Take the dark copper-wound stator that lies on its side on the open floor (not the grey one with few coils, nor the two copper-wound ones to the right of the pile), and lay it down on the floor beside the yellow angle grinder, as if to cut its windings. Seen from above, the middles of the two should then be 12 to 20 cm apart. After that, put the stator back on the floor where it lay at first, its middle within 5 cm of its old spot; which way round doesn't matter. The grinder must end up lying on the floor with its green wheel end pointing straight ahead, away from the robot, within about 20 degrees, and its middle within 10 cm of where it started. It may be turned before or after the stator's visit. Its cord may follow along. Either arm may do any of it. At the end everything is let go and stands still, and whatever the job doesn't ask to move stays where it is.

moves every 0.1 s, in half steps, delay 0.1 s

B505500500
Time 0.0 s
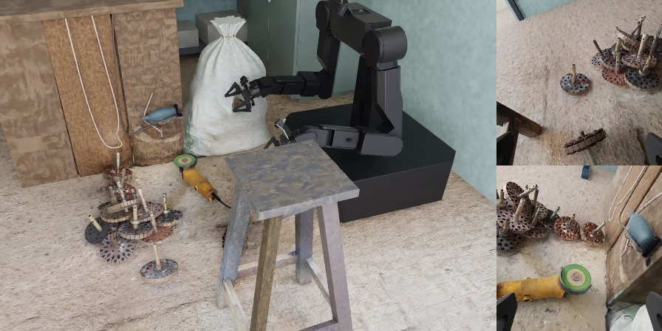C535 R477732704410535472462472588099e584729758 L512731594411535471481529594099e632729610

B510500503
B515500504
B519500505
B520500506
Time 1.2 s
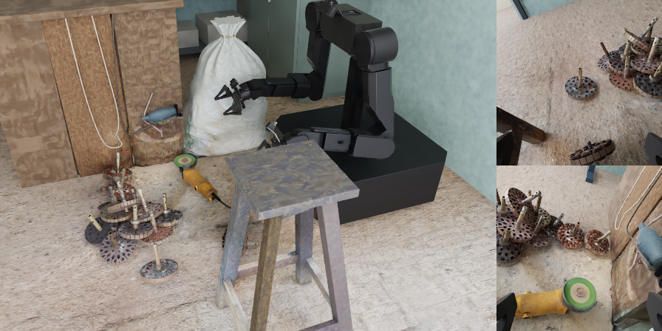C535 R466732696411535470460472587100e572729754 L504731588412535469478529593099e623729607

B520501506
B520501506
B520502506
B520502506
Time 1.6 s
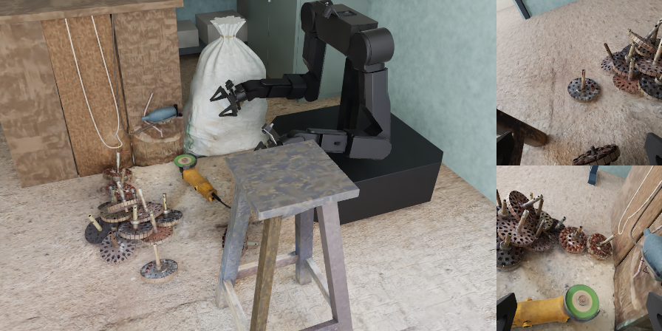C535 R461732693412535469459472587100e566729751 L501731585412535468477529593099e619729605

B520502507
B520502507
B520502507
B520502506
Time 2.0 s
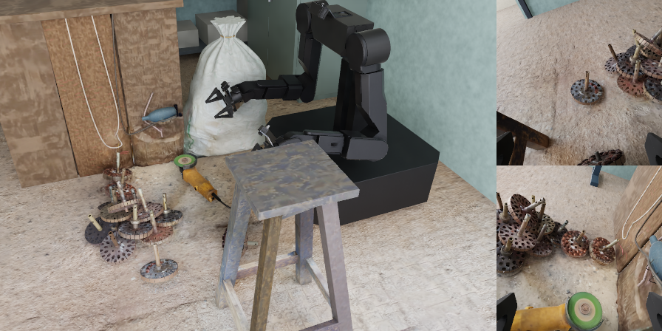C535 R456732689412535468457472586100e561729749 L497731581413535466476529593099e616729604

B520502506
B520501506
B520501506
B520501506
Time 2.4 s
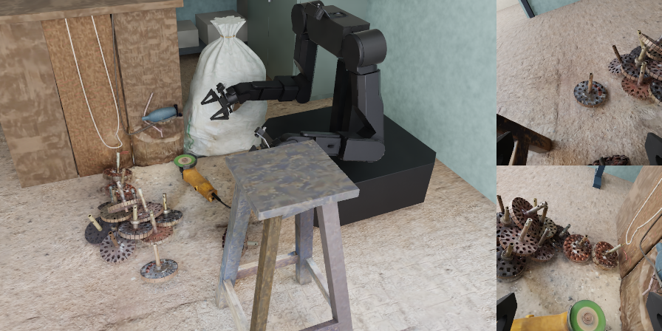C535 R452732685412535467456472586100e556729747 L494731578413535465475529592099e612729602

B520502506
B520502506
B520502507
B520502507
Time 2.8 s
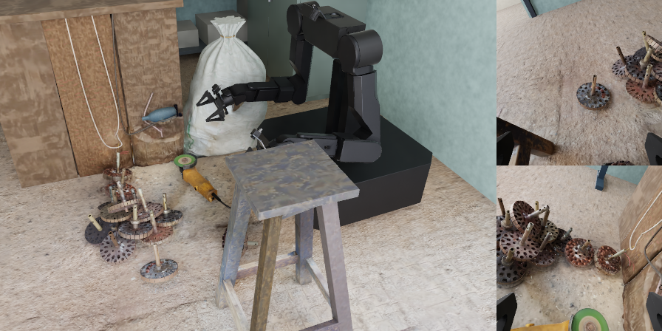C535 R447732681413535466455472585100e550729744 L491731575413535464473529592099e609729600

B520502506
B520501506
B520501506
B521501506
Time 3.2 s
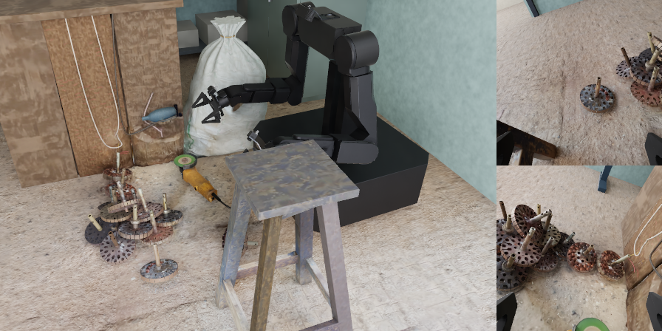C535 R443732677413535464454472584100e545729741 L488731571414535463472529592099e606729598

B521502507
B516502505
B510502503
B505502501
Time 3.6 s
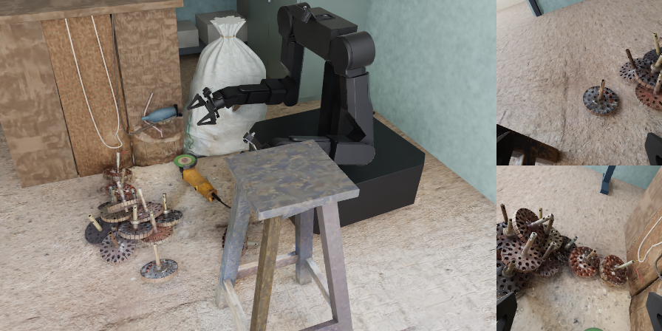C535 R439732673414535463453472584100e540729739 L485731568414535462471529591099e602729597

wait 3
R491504505496504498500e498502495
R470516520483518493500e493506482
R441536540468536484500e484510461
R422564553457550475500e478514436
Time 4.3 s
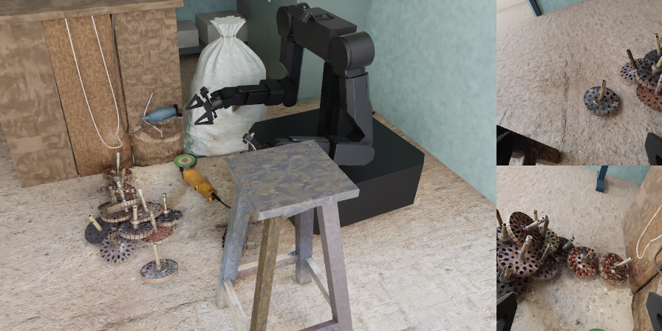C535 R433734678411535470463485592100e538730735 L485731568414535462471529591099e602729596

R422594564447562466500e472514420
R440630568443572456500e470512413
R470660554444574447500e468508408
R505678524444572443500e467502405
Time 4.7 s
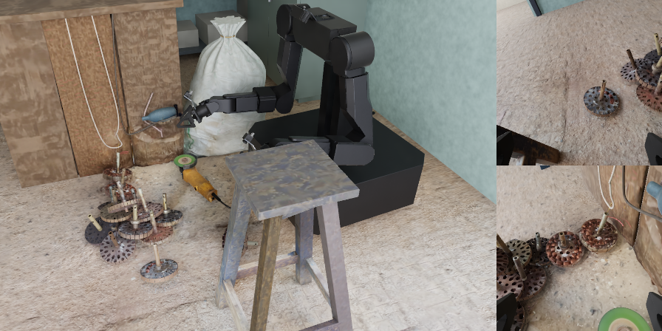C535 R421752691413549494507524597100e533732722 L485731568414535462471529591099e602729596

R540682489447566437500e471498407
R569668458454554436500e474494414
R577636438462542442500e478492425
R570598434472530453500e482492442
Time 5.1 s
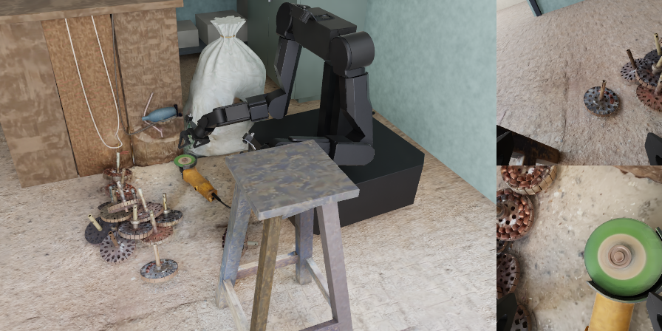C535 R430784690442581505561540568100e528731706 L485731568414535462471529591099e602729596

R546558450482518472500e487494464
R518522473491506490500e495496482
R506508492
R502504494
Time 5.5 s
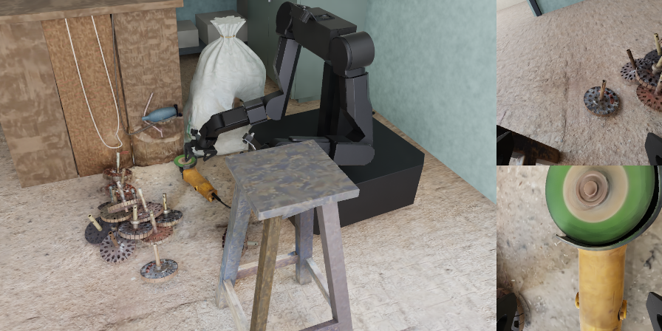C535 R437794683456590502574535557100e526730700 L485731568414535462471529591099e602729596

R501502492
R501502492
R501502492
R501502492
R501502494
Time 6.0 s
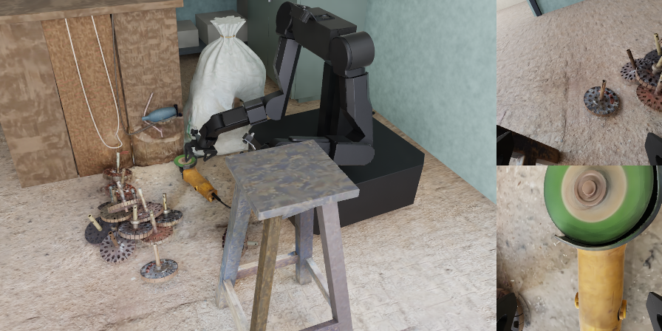C535 R437794682457590501575535556100e526730700 L485731568414535462471529591099e602729596

hold
hold
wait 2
L491514511496508494500e495498491
L467548540484528478500e478494464
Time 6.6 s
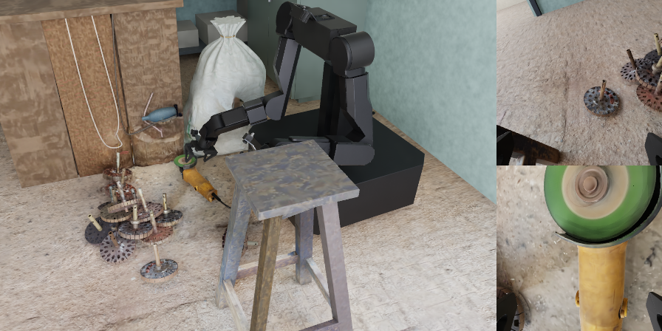C535 R437795682457590501575535556100e526730699 L485731568414535463472529591099e601728595

L450598570469550456500e458484431
L458650571456564437500e440470402
L496688544444570423500e437460394
L545702498439566414500e440450397
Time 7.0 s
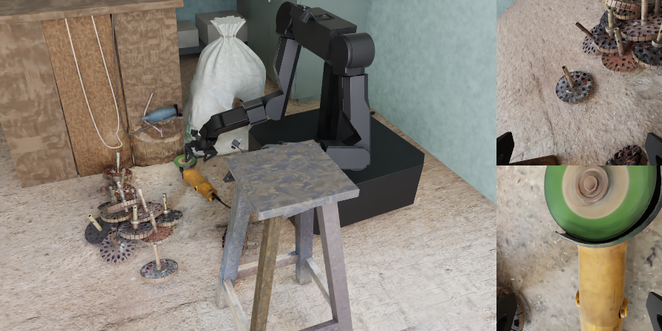C535 R437795682457590501575535556100e526730699 L477752583419556484521553582099e594725583

L579684445439552419500e449448408
L586638418446538433500e460452426
L564584428465520454500e474468454
L526532461486506483500e486486481
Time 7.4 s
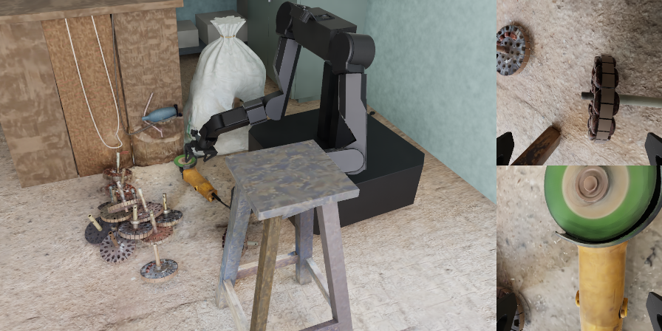C535 R437795682457590501575535556100e526730699 L491783576450585481573553543099e585716567

L502506486
L498500495
L497500492
L499500493
L497500492
L499500493
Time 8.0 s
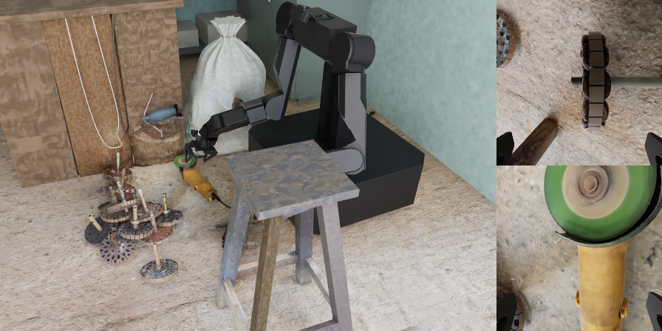C535 R437795682457590501575535556100e526730699 L493786574454586478576551540099e584715565

L501500494
hold
hold
hold
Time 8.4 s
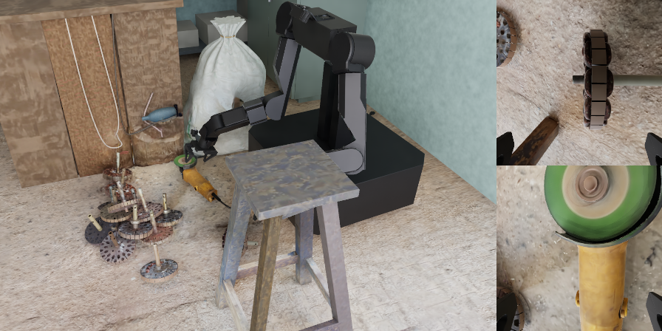C535 R437795682457590501575535556100e526730699 L493786573454586478576551540099e583715565

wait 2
R500520500 L496518498
R501542498 L491536496
R507566499502502496500 L487556494
R509578504502504495500 L482564501
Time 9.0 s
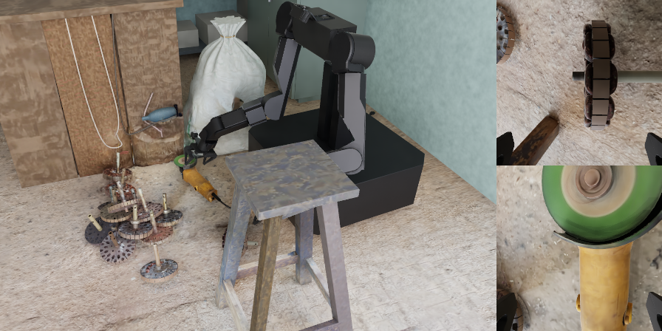C535 R437799681455589501574537556100e524730698 L492790570453585476576552539099e582715565

R510564507501504494500 L485554509
R506558516502502495500e461492524 L491550507
R499560523e451488531 L487550501
R499556528508498497500 L488548503
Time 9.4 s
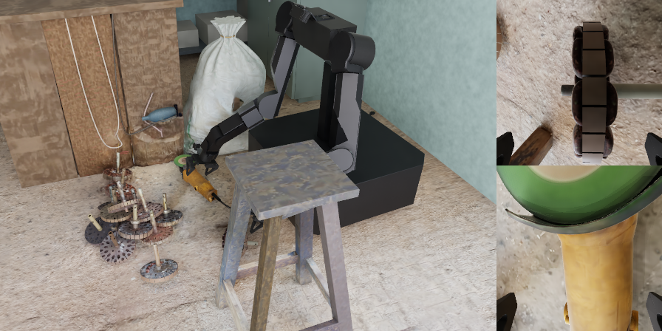C535 R438811678456590500577537553100e519728698 L489800569453585477576552539099e576716568

R505548519504502495500 L490542507
R508534512 L494530508502500496471
R507526518 L495518507501500498471
R500514524503502499460 L493508510502500501460
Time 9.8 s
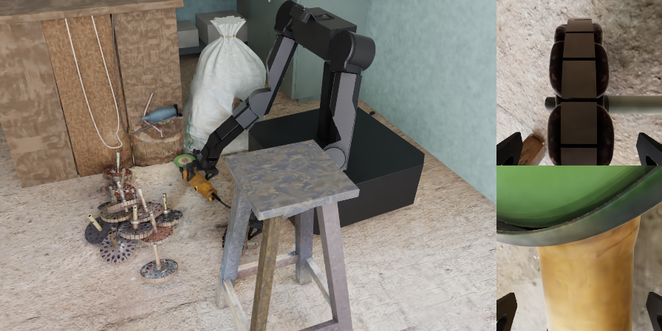C535 R438819677457590501576535554100e511726700 L488806568455586476576551540077e570717571

R495504526503502499460 L494504513502500501460
R492500523502502501460 L493502516502500501460
R490498524502502501460 L493500516502500501464
R491498525502502501460 L490500518504500502472
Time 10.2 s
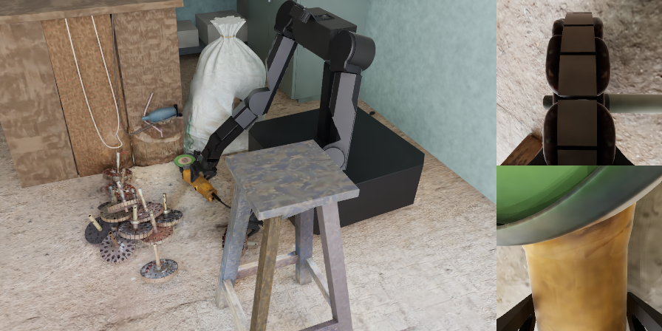C535 R439820677458591502577535554066e510725700 L488807567455586476576551540029e570717571

R490498524504502502460 L490500518504502502472
R490498522 L491500516502500501472
R491490520 L491490516
R491482520 L494480515
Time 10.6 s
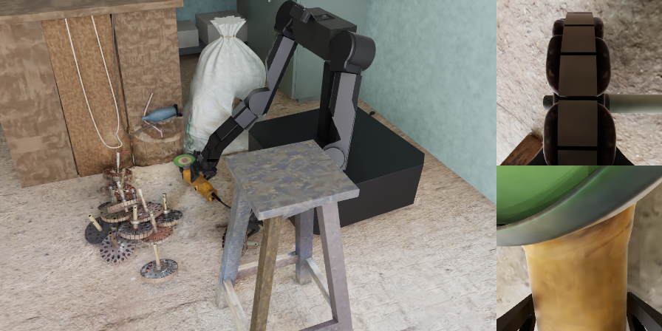C535 R439820678459591502577534554067e511725700 L488807567455586475576551540029e570717571

R486458516 L498456510
R483440510501500507490 L492430508
R465426495500498515490 L479414502503502512490
R443416479498498519490 L457402490501502518490
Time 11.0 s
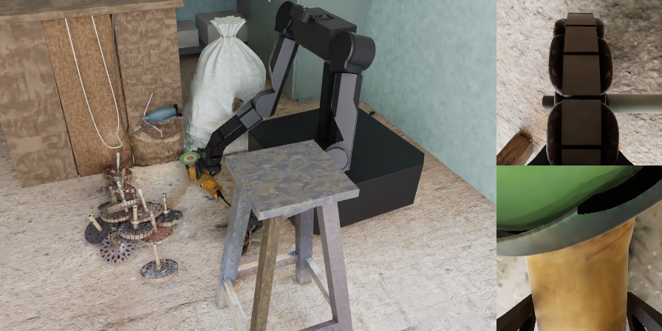C535 R446819683467594504581526553067e517728701 L494806571462590477581544540029e573717570

R424418473498498523490e495498496 L440410482499500522490
R424430475498498523490e485494500 L437422485499500522490
R435444484498496519490 L445438491498500519490
R444454499502498516490 L447442492499500517490
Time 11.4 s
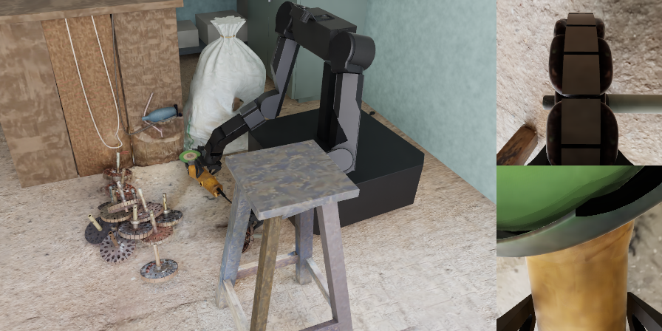C535 R446815680465594502580529553067e521729701 L495801570462590477580544540029e576716568

R444454499502500516490 L447442492499500517490
R442454498502500516490 L447444492499500517490
R446458498502500516490 L452450490499500517490
R458468497500498511490 L464462488499500513490
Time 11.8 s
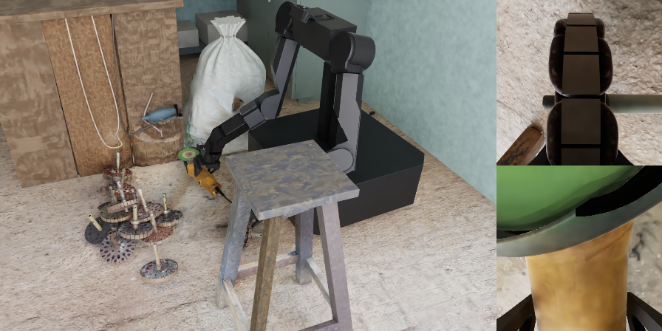C535 R443813680462592503579531553067e521729701 L492798571459588477579547540029e576716568

R472478494499498506490 L483478490
R485488495 L499494493
R494496499 L505504498
L504504502
